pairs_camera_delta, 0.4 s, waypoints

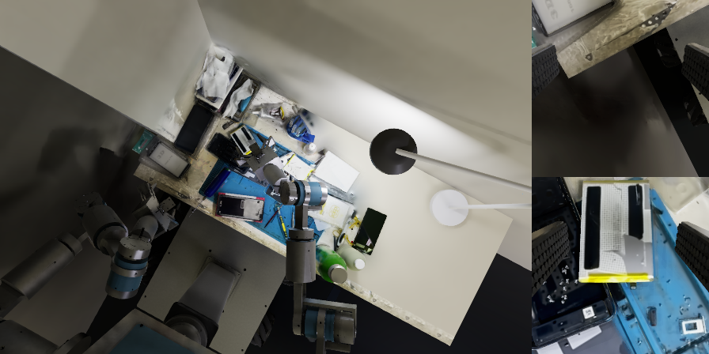R -58 -115 1061, -31 -43 84, 84 -54 3, 74. L -309 64 948, -16 -20 97, 51 82 26, 85. Camera 1098, 0 -5 -100

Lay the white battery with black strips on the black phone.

R: position x=-10 y=-3 z=+24 rotation rx=+0.0 ry=+0.0 rz=-1.0 grip=-1 | L: position x=+3 y=-1 z=-1 rotation rx=+0.4 ry=+0.0 rz=+0.3 grip=+1
